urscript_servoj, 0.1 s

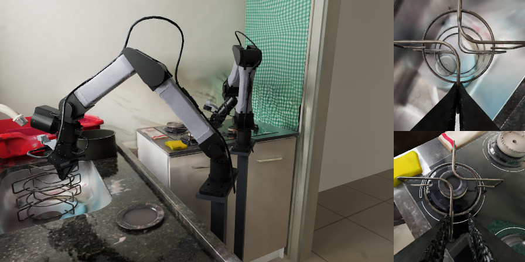R joints -62 83 36 -26 -36 -66, 210 -383 45, 62 7 -78, 15 -99 3, 34. L joints 18 129 94 -36 10 26, 483 331 11, 36 -6 -93, -16 -99 0, 5. Camera -186 922 348, 33 -91 -23, -94 -34 0
servoj([-1.0752, 1.4454, 0.6297, -0.4575, -0.6259, -1.1479]) # right
rq_move(163) # right
servoj([0.3183, 2.2524, 1.6383, -0.6219, 0.1707, 0.4488]) # left
rq_move(241) # left

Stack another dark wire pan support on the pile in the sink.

servoj([-1.0504, 1.4652, 0.5864, -0.4392, -0.6151, -1.1183]) # right
servoj([0.3146, 2.2600, 1.6318, -0.6164, 0.1713, 0.4495]) # left
rq_move(255) # left
